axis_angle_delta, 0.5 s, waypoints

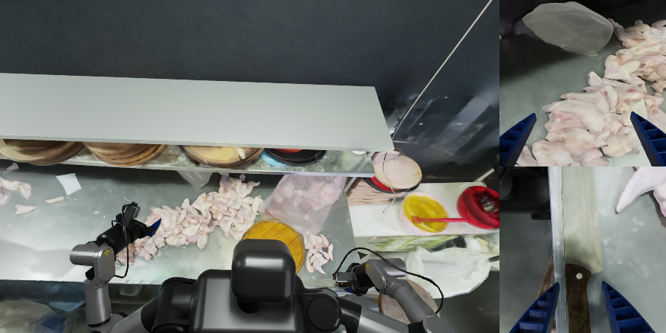R 138 -428 19, 1 18 -98, 100 1 1, 45. L 336 419 218, 75 -30 -59, -38 -93 0, 102. Camera -97 18 1280, 55 -1 -84, 2 -100 2

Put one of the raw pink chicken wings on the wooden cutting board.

right position: 0.0 -1.0 6.0; rotation: -0.04 0.41 -0.91 0.7; gripper: 4.6
